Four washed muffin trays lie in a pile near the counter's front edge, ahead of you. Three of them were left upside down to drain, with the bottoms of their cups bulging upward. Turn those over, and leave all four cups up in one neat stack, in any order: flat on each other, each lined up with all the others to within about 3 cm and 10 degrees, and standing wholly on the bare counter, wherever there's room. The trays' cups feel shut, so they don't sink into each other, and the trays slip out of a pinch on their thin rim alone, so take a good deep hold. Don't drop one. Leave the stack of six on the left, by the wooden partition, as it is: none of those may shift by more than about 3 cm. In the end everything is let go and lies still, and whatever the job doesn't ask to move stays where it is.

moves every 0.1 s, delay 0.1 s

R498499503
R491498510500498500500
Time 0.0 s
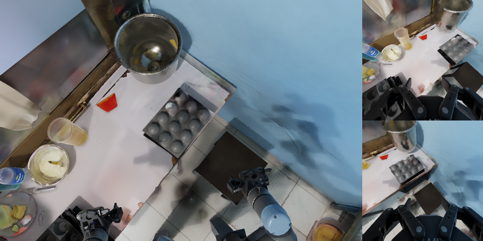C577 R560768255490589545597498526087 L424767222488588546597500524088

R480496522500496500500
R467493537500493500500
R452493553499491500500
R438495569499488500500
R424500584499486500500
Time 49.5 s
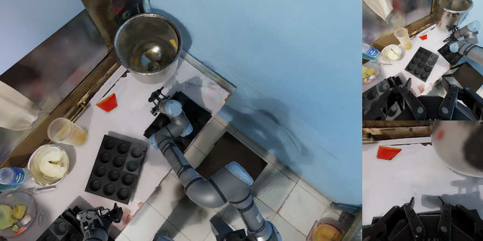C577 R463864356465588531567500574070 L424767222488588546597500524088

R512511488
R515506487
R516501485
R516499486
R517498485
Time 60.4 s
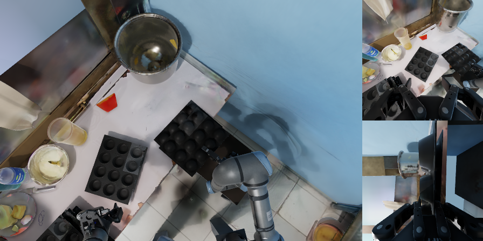C577 R529859293425500566500600500030 L424767222488588546597500524088

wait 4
R500492500
R500483500
R500473499
R500465499
R500458499507500495490
R499453499513500489490
R498451499519500484490
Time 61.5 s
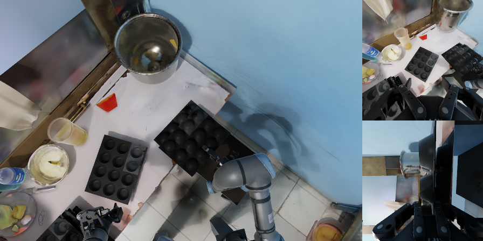C577 R529850293425501566502600502029 L424767222488588546597500524088

R496450498523500480490
R495450497525500478490
R494450497526500478490
R493451497526500477490
R493452497527500477490
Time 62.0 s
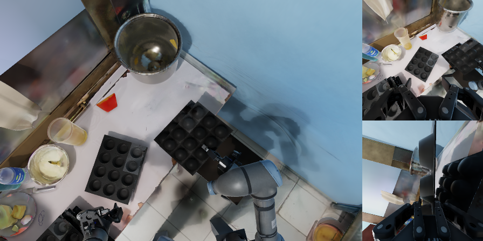C577 R528836292425501566523594525029 L424767222488588546597500524088

R492454496527500477490
R492456496527500477490
R492459496527500477490
R492460496527500477490
R492463496527500477490
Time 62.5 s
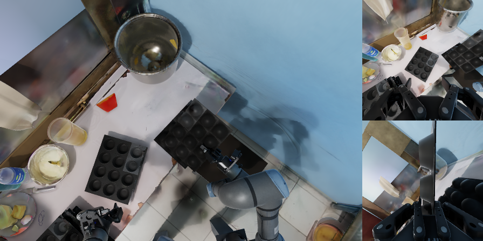C577 R525823292425500566544575549029 L424767222488588546597500524088

R492465496527500477490
R492466496526500477490
R492467496526500477490
R491464496526500477490
R490462496527500477490
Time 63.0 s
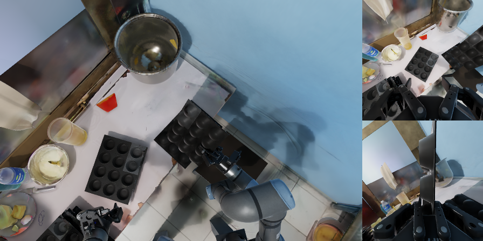C577 R523813291425501566558547566029 L424767222488588546597500524088

R489460496527500477490
R488459495527500477490
R491468496520500482490
R494478497514500488490
R496487498508500493490
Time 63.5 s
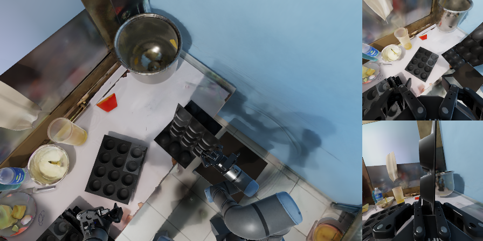C577 R520802290425501566565515574029 L424767222488588546597500524088

R498493498504500497490
R499495499
R499497499
R500498499
hold
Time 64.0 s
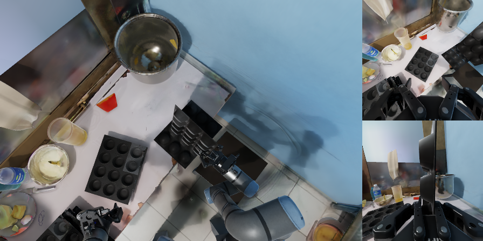C577 R519801289425500566566511575029 L424767222488588546597500524088

hold
hold
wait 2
R499501500501500499490
R494503501502499497490
R488505501504498495490
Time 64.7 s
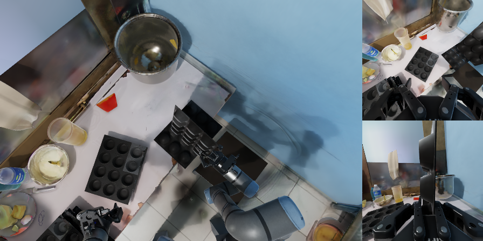C577 R519800289425500566566510575029 L424767222488588546597500524088

R479508501507497492490
R470510502510496488490
R461513501513494485490
R452516500516493482490
R445519498519491479490
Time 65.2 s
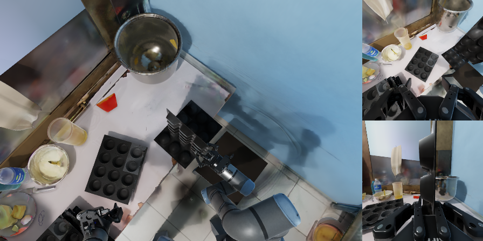C577 R511803289422502563563496578029 L424767222488588546597500524088

R437521496522490477490
R431524493525489475490
R426526489527488474490
R422527486530487473490
R418529481531485472490
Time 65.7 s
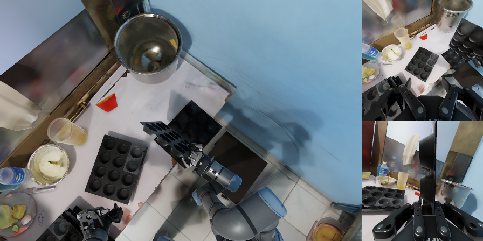C577 R492810287417507555549462579029 L424767222488588546597500524088

R416530477533484472490
R415531473534483472490
R415532470535483473490
R417532466535482474490
R419532463535482476490
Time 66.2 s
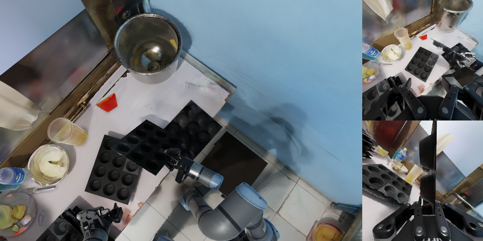C577 R467819280412515544520426564029 L424767222488588546597500524088

R422531461535482477490
R427530459534482479490
R432529459532483481490
R438527460530483482490
R444525462528485484490
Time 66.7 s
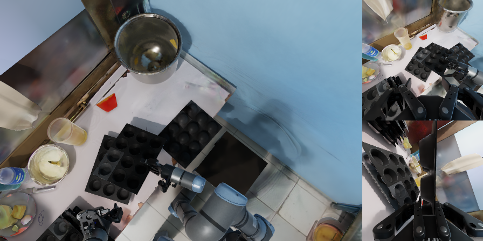C577 R444828267408521534492407535029 L424767222488588546597500524088

R451522465525486487490
R459519469521488489490
R468515475517490491490
R477511482512493494490
R485507488507496496490
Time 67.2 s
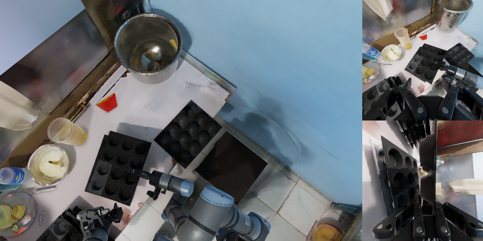C577 R432834258407525527477403511029 L424767222488588546597500524088

R491504493504498498490
R495503497
R497502499
hold
hold
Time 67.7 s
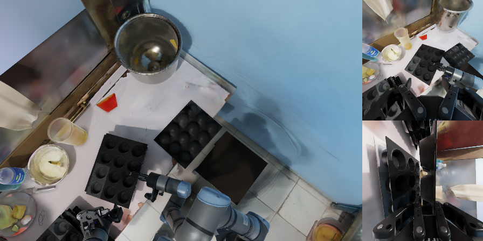C577 R430835256407526526475403507029 L424767222488588546597500524088

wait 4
R501506499
R500512498
R500517498
R500520497
R500522497500501500490
R500522497
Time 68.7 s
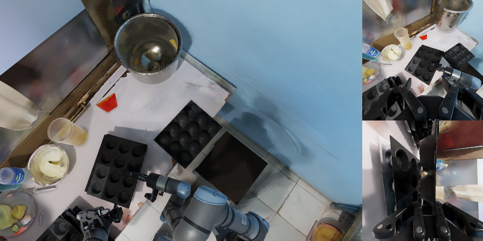C577 R429839256407526526475403507029 L424767222488588546597500524088

R499519498498502492514
R498515499495501485511
R499512500493501477524
R500508500492500473524
R503509499491500470537
